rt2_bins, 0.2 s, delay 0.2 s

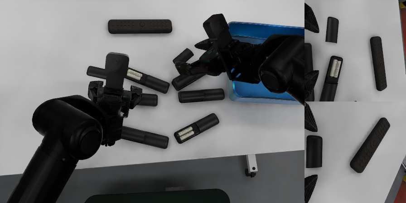R 593 -31 14, 48 41 -78, 66 -75 1, 83. L 487 176 38, 61 -11 -78, -16 -99 2, 76. Camera 161 220 872, 31 -16 -94, -6 -99 14

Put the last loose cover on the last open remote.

0 128 128 127 128 128 128 94 134 133 121 127 128 124 29
